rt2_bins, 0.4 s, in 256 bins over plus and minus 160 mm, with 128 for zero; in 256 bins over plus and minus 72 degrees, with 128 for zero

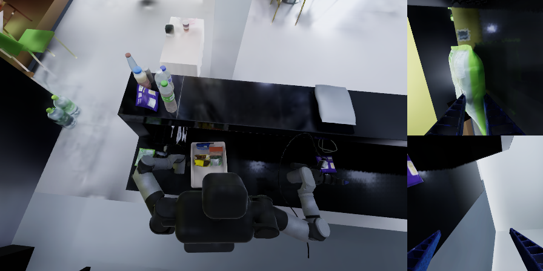R 157 -764 256, -1 -96 -27, -28 -26 93, 102. L 349 423 44, 28 82 -51, -18 -47 -86, 28. Camera 54 54 1281, 36 -2 -93, -1 -100 1

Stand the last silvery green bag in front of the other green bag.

0 128 128 128 128 128 128 0 130 109 167 112 144 117 203
